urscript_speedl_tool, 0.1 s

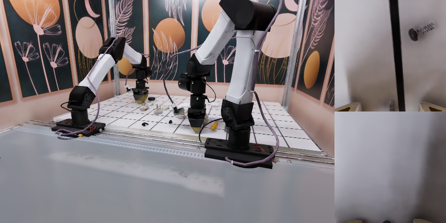R 117 282 738, 0 100 0, 19 0 98, 28. L -161 283 1189, 0 100 0, 40 0 92, 29. Camera 295, 0 28 96, 100 0 0

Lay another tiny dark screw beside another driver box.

speedl(in_tool([0.000, 0.000, 0.000, 0.00, 0.00, 0.00]), a=5) # right
rq_move(186) # right
speedl(in_tool([0.000, 0.000, 0.000, 0.00, 0.00, 0.00]), a=5) # left
rq_move(185) # left
